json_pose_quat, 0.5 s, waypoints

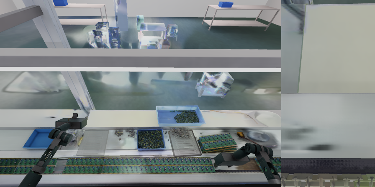R 337 -544 8, 0 0 -100, 0 -100 0, 80. L 607 416 152, 75 2 -66, 0 -100 -3, 80. Base. Camera 106 -2 893, 71 -2 -70, -1 -100 1
{"right": {"position": [0.337, -0.544, 0.008], "rotation": [0.000, 1.000, -0.002, 0.001], "gripper": 0.080}, "left": {"position": [0.607, 0.416, 0.152], "rotation": [0.014, -0.910, 0.008, -0.414], "gripper": 0.080}, "base": [0.000, 0.000, 0.000]}

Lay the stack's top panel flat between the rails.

{"right": {"position": [0.339, -0.550, 0.031], "rotation": [0.000, 1.000, -0.002, 0.000]}}
